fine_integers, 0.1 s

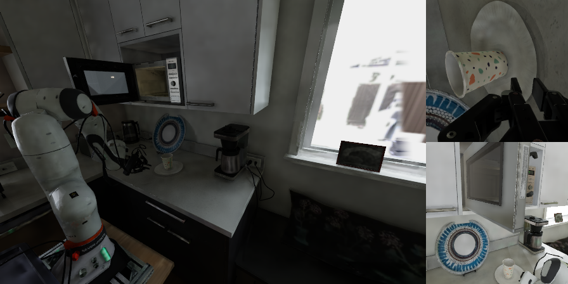R 473 203 89, 77 -24 -60, -56 21 -80, 22. Camera -137 -681 646, 81 46 -36, 49 -87 -2
47317,20298,8898,-13913,19622,-9549,2161

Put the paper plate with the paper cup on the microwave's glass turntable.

47903,21613,8490,-14155,18912,-9837,2182
